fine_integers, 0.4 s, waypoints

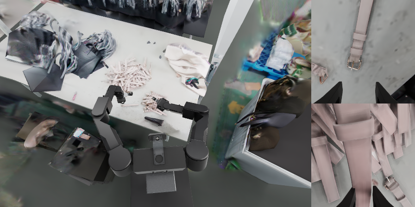R 504 -82 78, 30 -16 -94, 70 -63 33, 18. L 569 280 103, 0 -1 -100, -98 -19 0, 36. Camera -139 9 1354, 47 -1 -88, -7 -100 -2
50374,-8212,7847,25933,11808,3088,1800,56944,28037,10285,24161,-19985,17,3561

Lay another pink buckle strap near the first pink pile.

50621,-8528,8388,25924,11795,3288,1330,56944,28039,10285,24164,-19982,17,3619
